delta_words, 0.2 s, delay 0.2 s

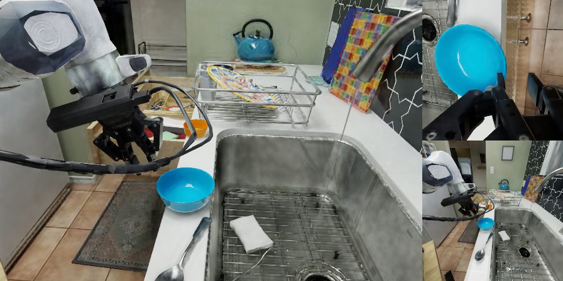R -120 318 464, 33 94 -2, -94 33 6, 32. Camera 394, 1 48 88, 100 -2 0

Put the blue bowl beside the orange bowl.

R right 14 down 23 near 4 tipaway 0 close 1
